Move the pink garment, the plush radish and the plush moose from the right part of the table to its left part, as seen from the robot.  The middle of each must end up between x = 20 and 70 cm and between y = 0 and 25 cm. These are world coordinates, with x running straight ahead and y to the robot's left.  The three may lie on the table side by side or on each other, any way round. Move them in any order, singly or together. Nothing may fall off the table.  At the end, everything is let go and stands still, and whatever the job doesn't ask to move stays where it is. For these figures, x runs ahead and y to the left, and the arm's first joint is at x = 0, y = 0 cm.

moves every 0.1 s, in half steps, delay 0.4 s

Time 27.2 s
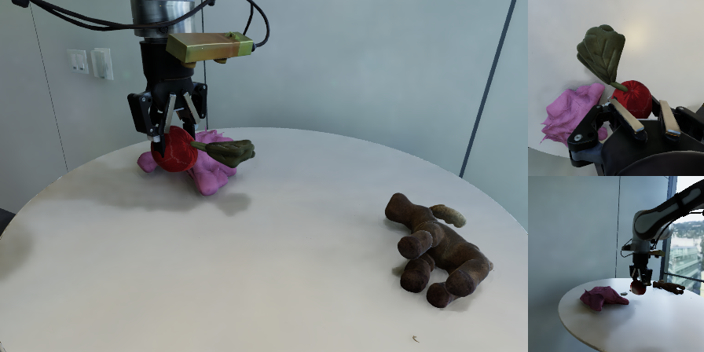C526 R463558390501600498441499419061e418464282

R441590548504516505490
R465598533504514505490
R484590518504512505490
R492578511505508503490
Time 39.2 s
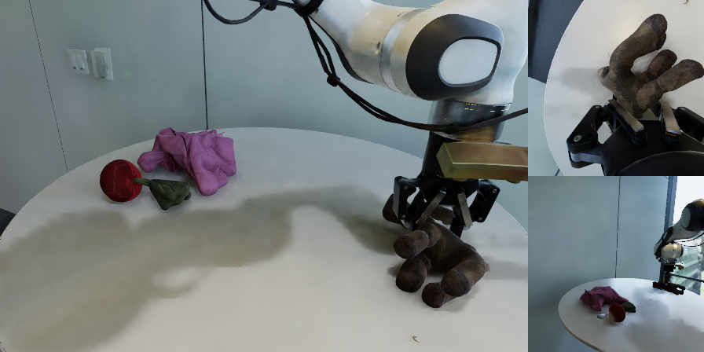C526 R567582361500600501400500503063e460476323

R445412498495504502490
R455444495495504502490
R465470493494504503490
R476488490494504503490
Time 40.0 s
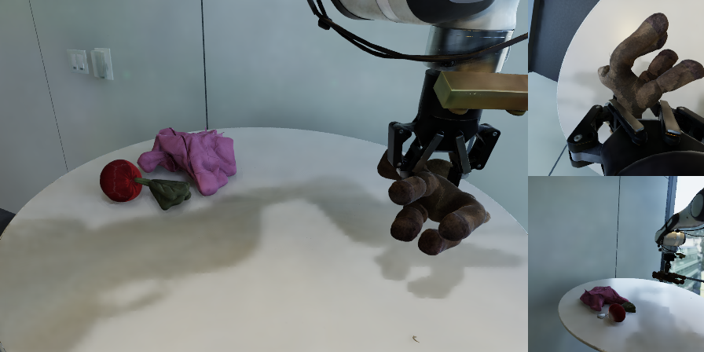C526 R562562363501600503400501501062e452470317

R490488497
R495490497
R499494497
hold
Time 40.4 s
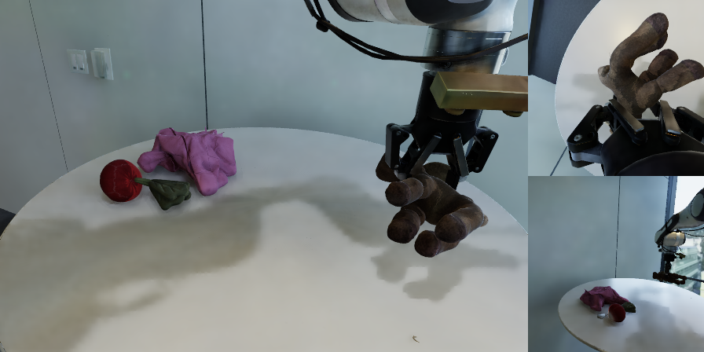C526 R561563362500600501400500502062e452470317

hold
R503504499
R502504501
R502504501
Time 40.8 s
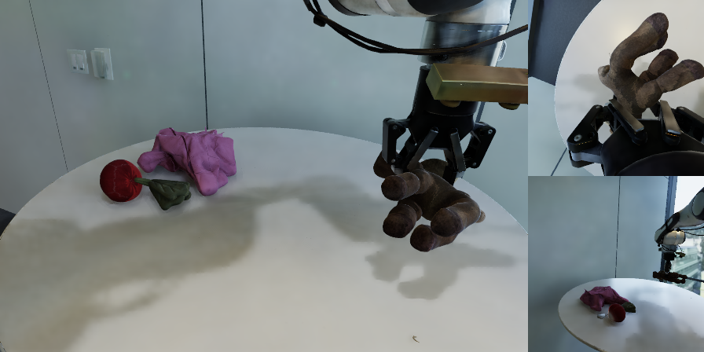C526 R559561362500600500400500503062e451469316

R502504501
R502504501
R502504501
R502504501
R483502502500498500490
R464502504500496500490
R429498506501494498490
R400492506501492498490
R364486510504492497490
R338482512507490495490
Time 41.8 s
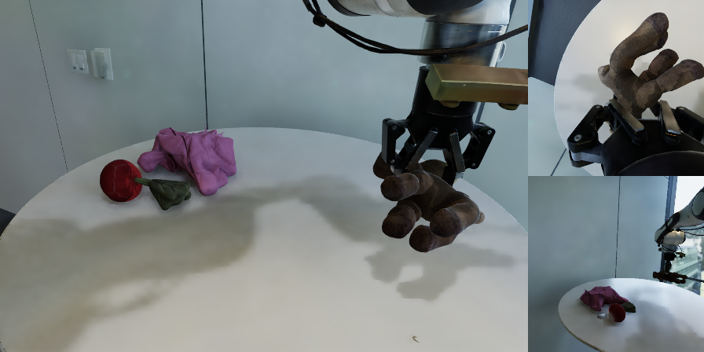C526 R559561362499600500400499503061e451469316

R319480514507490495490
R309482511508488493490
R306482509508488493490
R308486508509488491490
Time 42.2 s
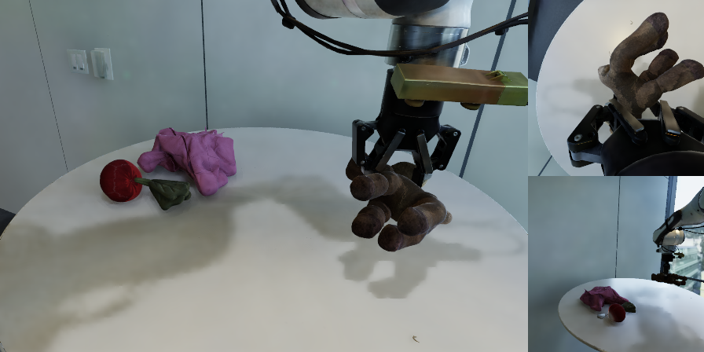C526 R549562362497600496400497500061e446467313

R311488507509488491490
R315488505508488493490
R317488504508490493490
R318488502508490493490
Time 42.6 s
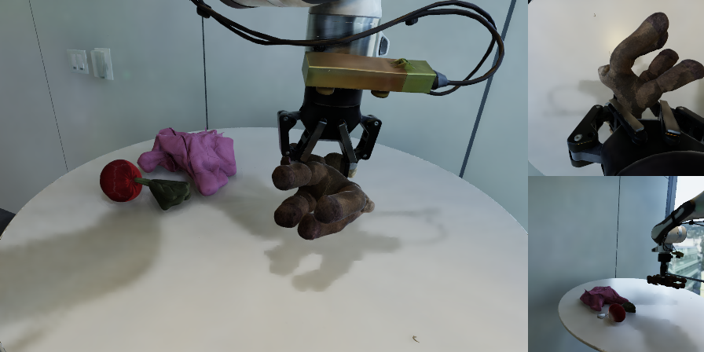C526 R519560365496600496400496493061e430463297

R318488499507490495490
R315486500506490497490
R314486502505492498490
R314486502505492498490
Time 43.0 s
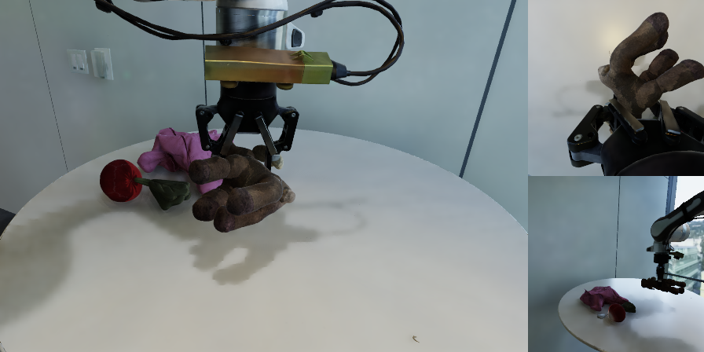C526 R492559368498600497401498486061e417464281

R317496504505494498490
R322506504505494498490
R348536502505496498490
R376564500504496500490
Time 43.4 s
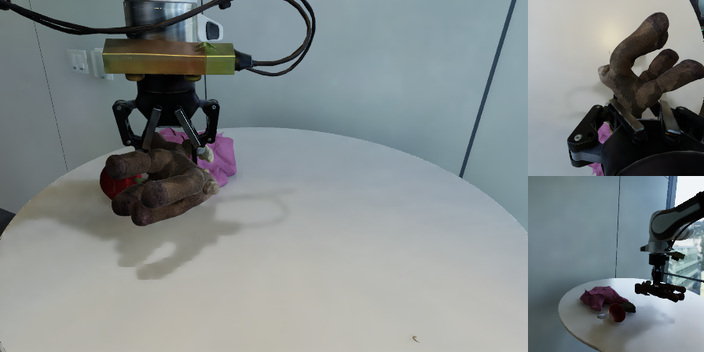C526 R465558370499600498402499479061e409469268

R419582500
R452590506506502501490
R477582509506502501490
R490572511506504501490
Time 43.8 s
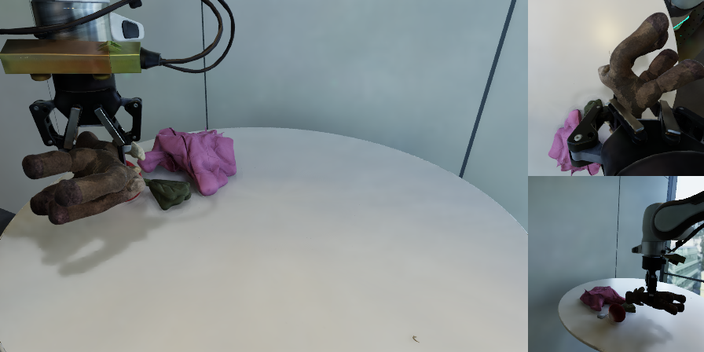C526 R438560371500600498403500475061e406474258

R494558515506504501490
R495548518
R495536518
R493526517
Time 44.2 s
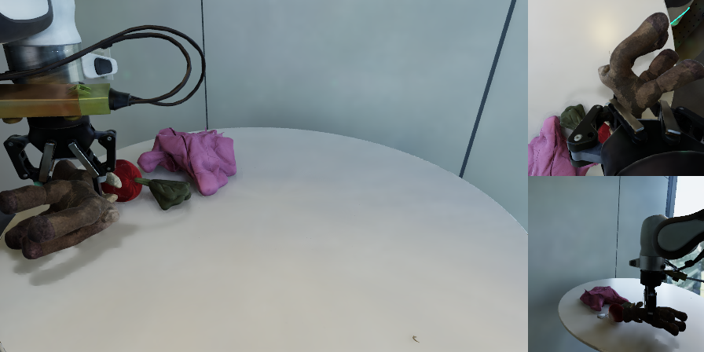C526 R431573369500600498404500473061e407475257

R493516517
R493508517
R495504518
R496504516
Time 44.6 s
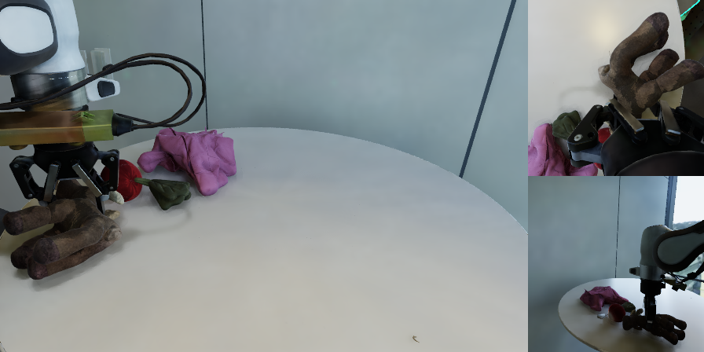C526 R431579369500600498404500473061e408474258

R496504516
R496504516
R496504512
R498502508
R503500504
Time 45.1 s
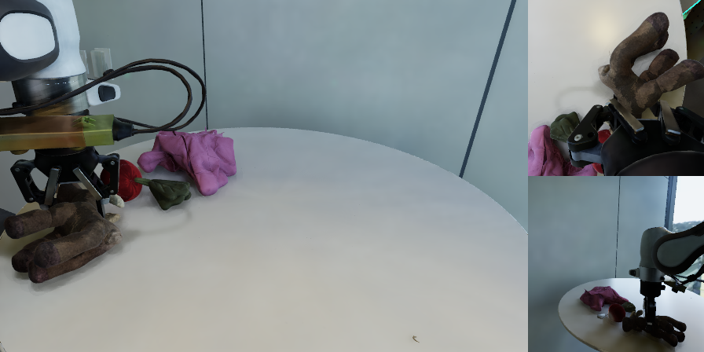C526 R430581369500600499404500474061e408473260

R504500502
R504498500
R504498500
R504498500
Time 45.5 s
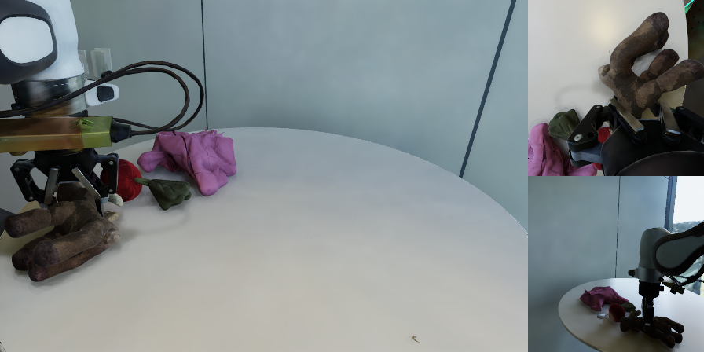C526 R429581371500600500403500474061e408473260

R504498500
hold
hold
R500498500498498499527
R500496500498498499527
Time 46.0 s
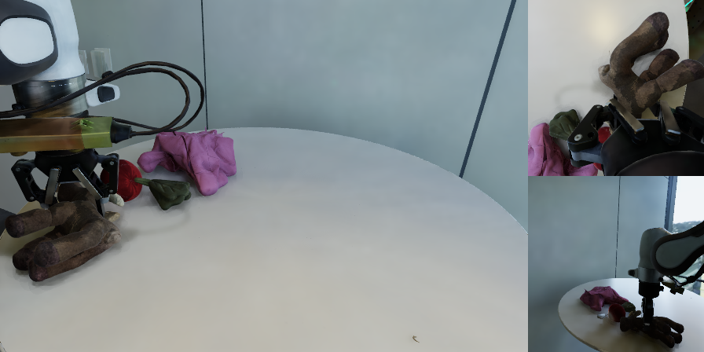C526 R430581371500600501403500475060e408473260

R500492500500498500527
R500488500500498500520
R501472498499498502510
R500458496
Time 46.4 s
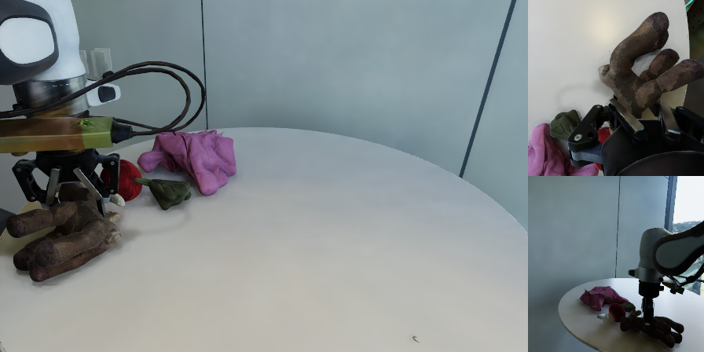C526 R430581371500600500403500475064e408473260

R501432494
R501408489
R502378488
R506356485
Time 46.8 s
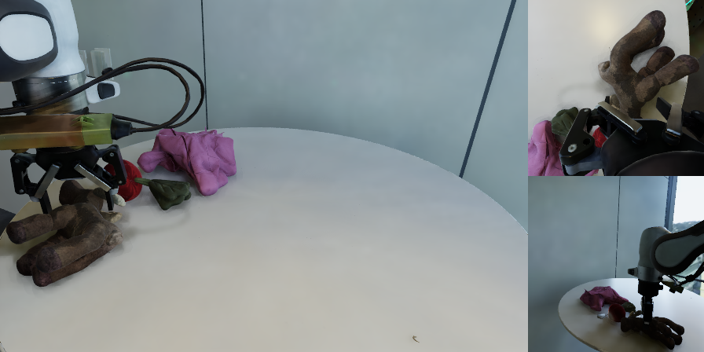C526 R430580372500600501403501475087e408473261

R507354483
R509358482
R509384482
R512406481
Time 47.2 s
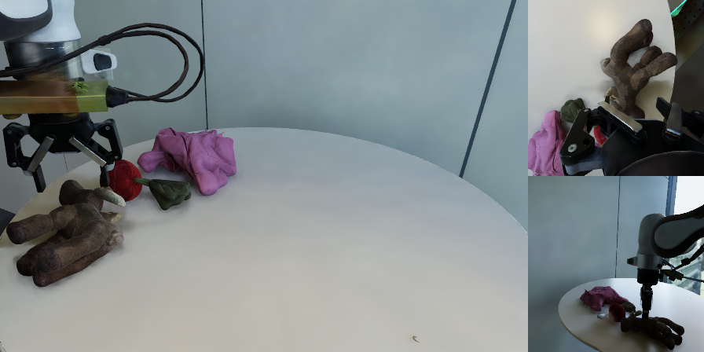C526 R429570373499600501403499475087e407474258

R512442481495500497500
R512470481494500499500
R512488481494500499500
R512496481494500499500
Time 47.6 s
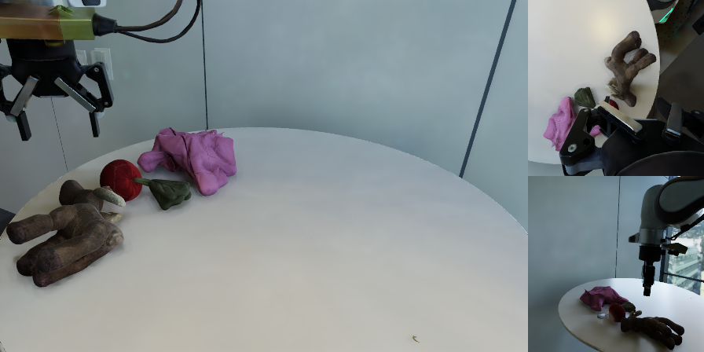C526 R428550373499600503403500475087e406477254

R511496483494500499500
R511496483494500499500
R507494486
R504496493
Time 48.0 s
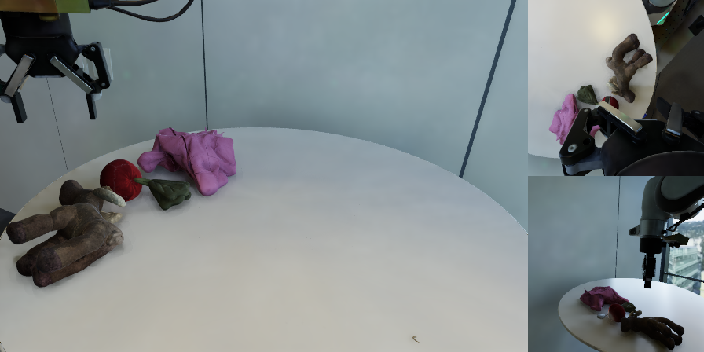C526 R429543373499600503403500475087e406477253

R502496496
R498498499
hold
hold
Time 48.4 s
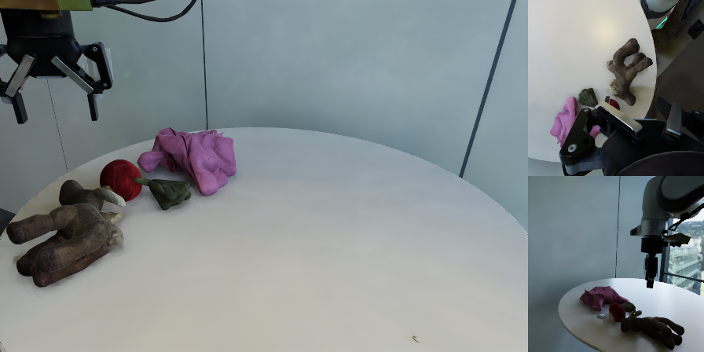C526 R430543371500600500403500475087e406477253

hold
hold
hold
hold
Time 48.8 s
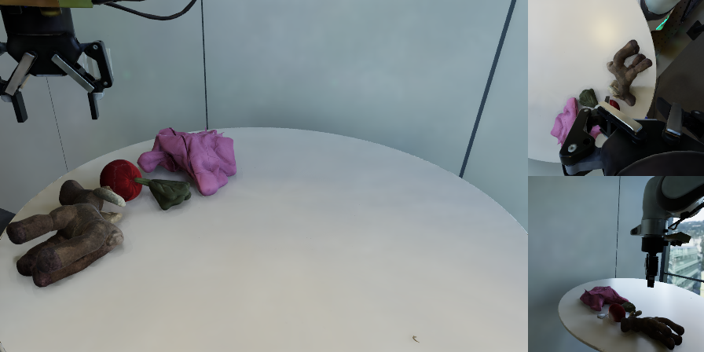C526 R430542371500600500403500475087e406477253

hold
hold
hold
hold
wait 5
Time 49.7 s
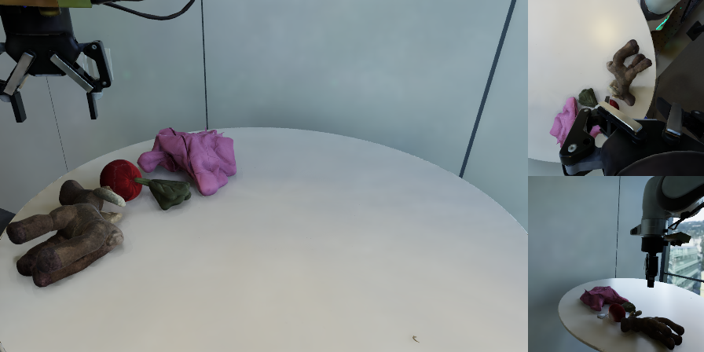C526 R430542371500600500403500475087e406477253

hold
hold
hold
hold
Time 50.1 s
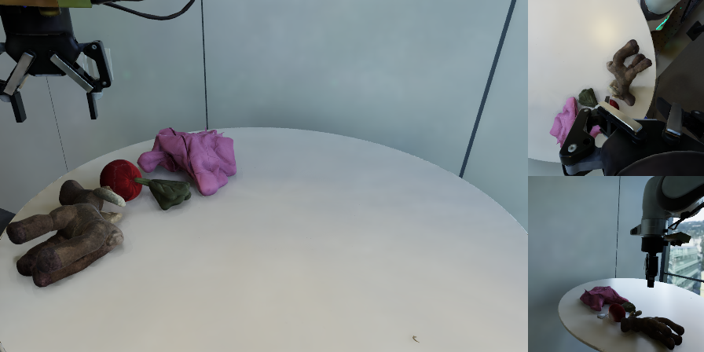C526 R430542371500600500403500475087e406477253

hold
hold
